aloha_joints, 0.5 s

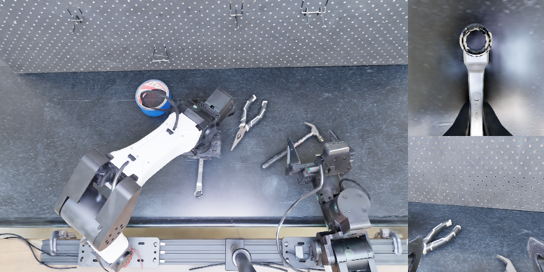R joints 8 6 1 -3 -4 4, 244 -204 138, 97 19 -16, 18 -98 -7, 93. L joints -38 107 69 -52 1 -34, 250 44 14, -2 0 -100, -8 -100 0, 12. Camera 55 -9 872, 26 5 -96, 0 -100 -6
[-0.671, 1.859, 1.197, -0.912, 0.013, -0.597, 0.12, 0.132, 0.108, 0.014, -0.056, -0.073, 0.067, 1.00]

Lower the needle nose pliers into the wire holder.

[-0.416, 1.459, 0.987, -0.774, 0.066, -0.416, 0.00, 0.396, 1.101, 0.646, -0.351, 0.104, 0.591, 1.00]
